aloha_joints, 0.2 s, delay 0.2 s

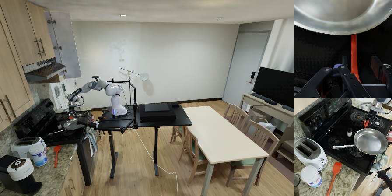R joints -36 75 30 -65 -1 122 36, 687 -93 119, -4 54 -84, 87 43 24, 45. Camera -328 1776 1212, -6 -91 -40, -100 6 0
[-0.634, 1.304, 0.516, -1.141, -0.025, 2.134, 0.623, 0.51]

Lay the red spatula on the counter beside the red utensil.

[-0.635, 1.326, 0.536, -1.144, -0.013, 2.162, 0.591, 0.51]
